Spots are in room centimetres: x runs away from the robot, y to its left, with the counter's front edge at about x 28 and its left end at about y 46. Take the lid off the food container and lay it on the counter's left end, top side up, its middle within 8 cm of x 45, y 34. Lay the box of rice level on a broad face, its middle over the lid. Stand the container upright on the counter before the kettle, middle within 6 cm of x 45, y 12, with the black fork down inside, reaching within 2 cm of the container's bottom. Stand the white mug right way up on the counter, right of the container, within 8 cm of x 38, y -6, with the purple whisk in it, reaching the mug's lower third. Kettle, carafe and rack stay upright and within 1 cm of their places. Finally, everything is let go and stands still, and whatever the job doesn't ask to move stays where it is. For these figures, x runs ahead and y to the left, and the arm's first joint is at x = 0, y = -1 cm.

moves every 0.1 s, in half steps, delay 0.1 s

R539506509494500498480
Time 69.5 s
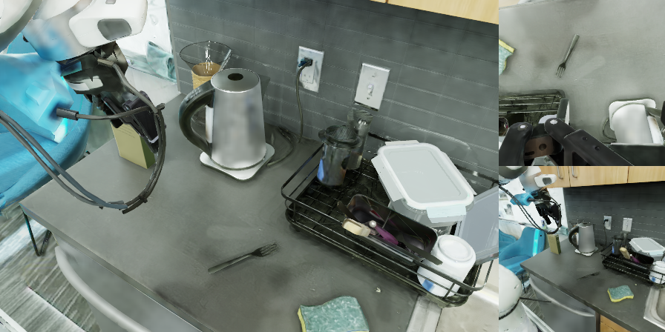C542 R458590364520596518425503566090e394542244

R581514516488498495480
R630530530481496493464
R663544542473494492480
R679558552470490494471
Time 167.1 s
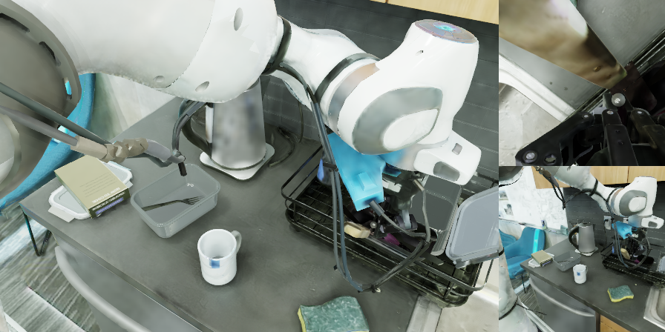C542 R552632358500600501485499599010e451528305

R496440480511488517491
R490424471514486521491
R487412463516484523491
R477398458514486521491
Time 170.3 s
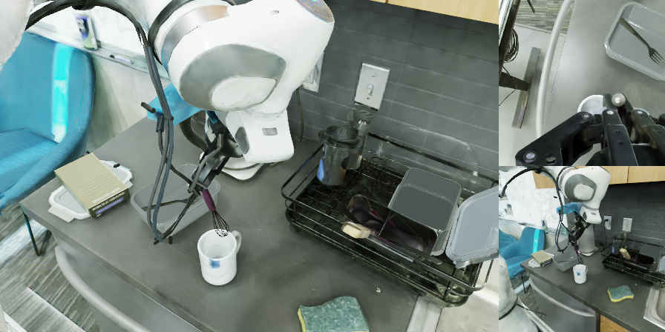C542 R476614367459590515534500594010e414522283

R506502498
R506502500
R504502502
R504502502
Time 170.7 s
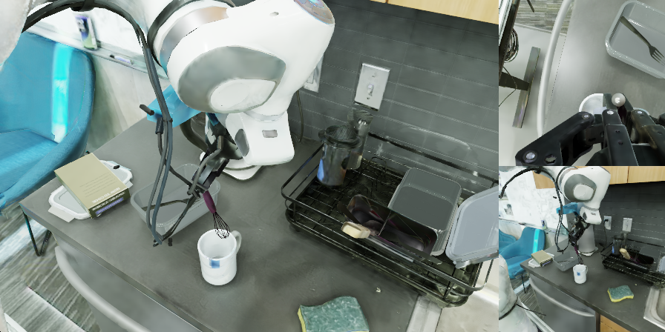C542 R477614366459590516535500594010e414522283

R504502502
R504502502
R504502502
R504502502
R502532504
R502564506
R498594506
R494610506
R490608505
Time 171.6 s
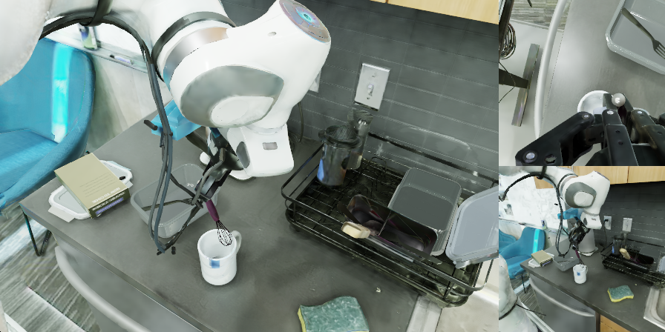C542 R478623367460590515535500594010e416522285

R489600507
R489580509
R489566509
R489540509
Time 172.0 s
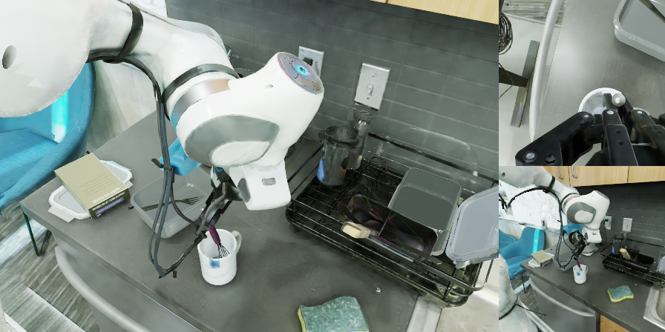C542 R478636366460590514535501594010e421522289

R489520509
R489506509
R491500509
R492500505
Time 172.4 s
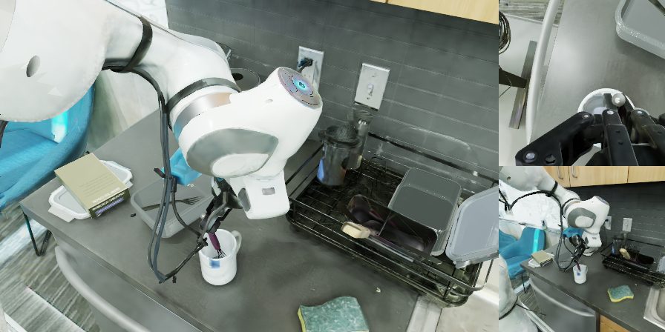C542 R477641367459590514534501594010e423522291

R494502502
hold
hold
hold
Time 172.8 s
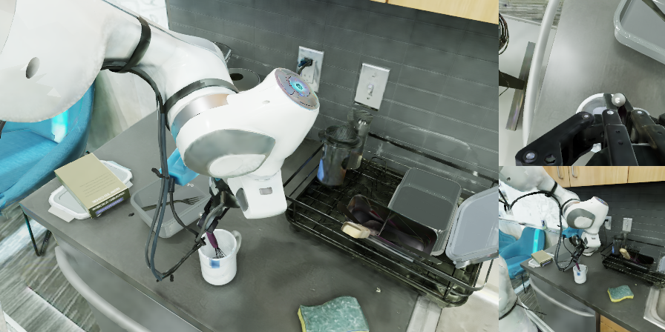C542 R476641368459590515534500594010e423522291

R502498498
hold
hold
hold
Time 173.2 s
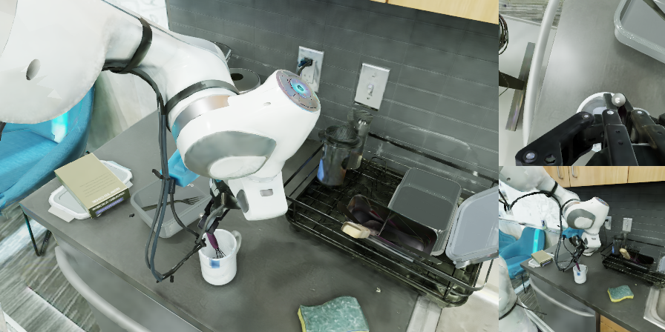C542 R476641368458590515534500594010e424522291

hold
R500498500500500500530
R500498500500500500530
R500498500500500500530
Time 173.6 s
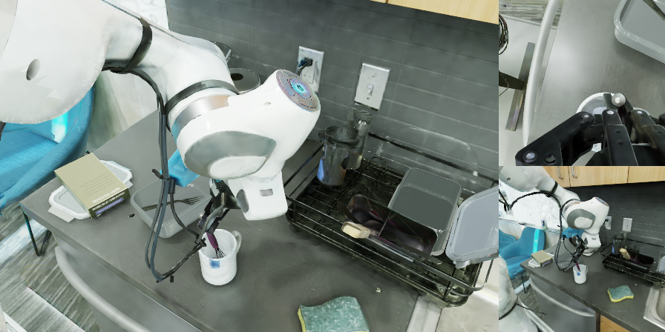C542 R476641368458590515534500594015e424522291

R500498500500500500520
R500498500500500500506
hold
hold
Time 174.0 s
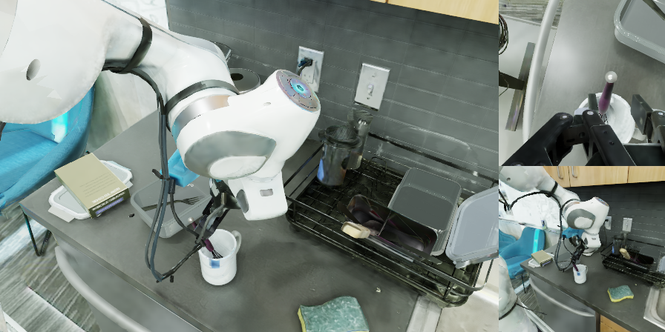C542 R476641368458590515534500594040e423522290

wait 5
R508474495
R519452491
R519420481
R518398471
R513382459
R508376450494500496500
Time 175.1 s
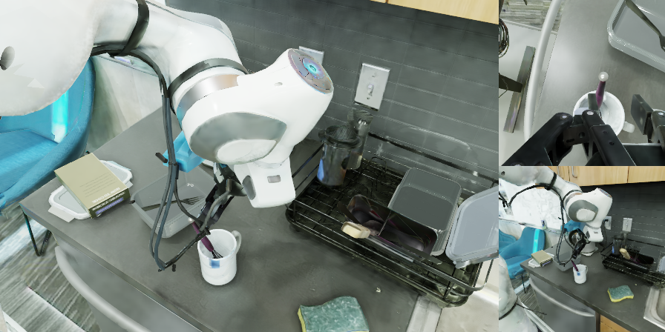C542 R478631367457589517533498594040e420522287

R505412458492502495500
R504452468490504495500
R506486476488504497500
R507504481488504499500
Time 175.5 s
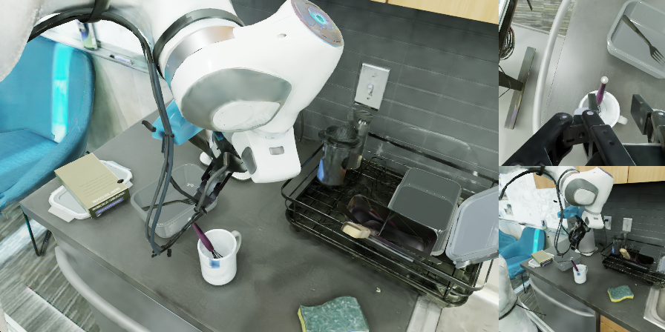C542 R478616364458589519532495594040e414523282

R507510483488504499500
R507510483488504499500
R507508486490504499500
R505506492494502502500
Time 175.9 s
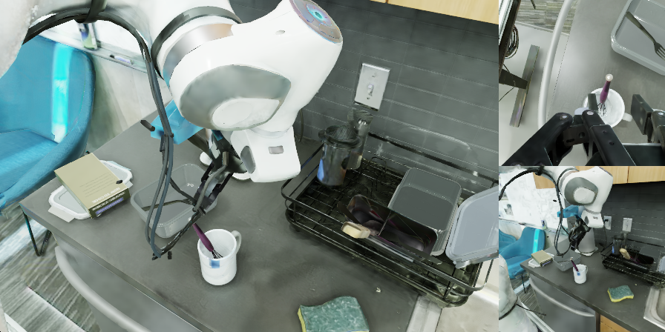C542 R478617362459590517534498594040e413523282

R504504498
R504504502
R504504504
R502502506
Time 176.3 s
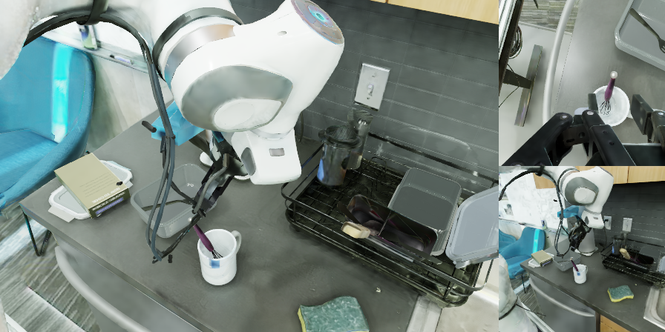C542 R479617361459590515534500594040e413523282

R504500504
R504498504
R504498502
hold
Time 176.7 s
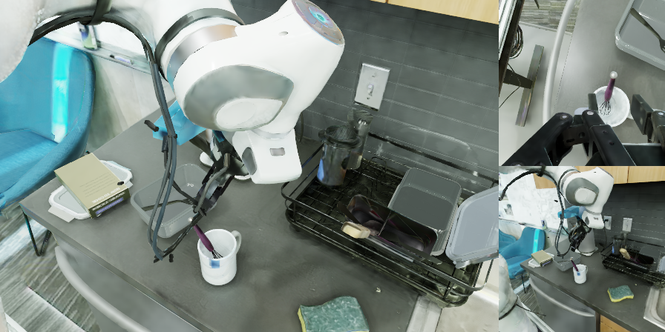C542 R479618361458590515534500594040e414523283

hold
hold
hold
hold
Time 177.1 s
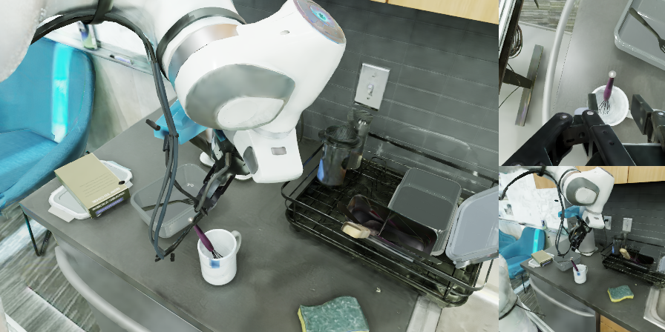C542 R479617361458590515534500594040e414522283

hold
hold
hold
hold
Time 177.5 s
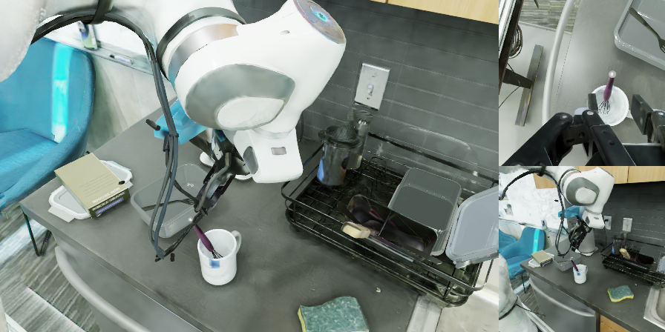C542 R479617361458590515534500594040e414522283

hold
hold
hold
hold
